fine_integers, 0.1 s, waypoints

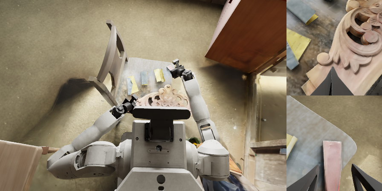R 663 -174 28, 59 35 -72, 50 -86 0, 53. L 373 119 67, 51 -49 -71, -69 -73 0, 0. Camera 34 50 1290, 31 1 -95, 2 -100 -1
66309,-17438,2839,-26527,-7172,-10602,5336,37342,11900,6683,24753,-9847,10288,0

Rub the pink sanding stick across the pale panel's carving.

66305,-17239,1639,-26403,-7127,-10683,5446,37342,11900,5483,24863,-9634,10308,0
